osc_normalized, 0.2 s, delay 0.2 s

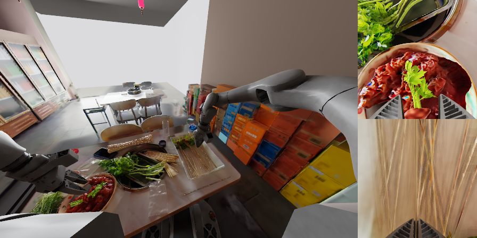R 439 -140 82, 14 6 -99, -33 94 1, 2. L 132 465 149, 16 -22 -96, -80 -60 1, 44. Base. Camera -120 26 664, 86 -3 -51, -3 -100 0

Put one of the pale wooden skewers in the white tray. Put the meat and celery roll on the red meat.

[0.001, -0.004, -0.001, 0.000, 0.000, 0.000, 0.99, 0.000, 0.000, 0.000, 0.000, 0.000, 0.000, 0.26, 0.000, 0.000, 0.000]
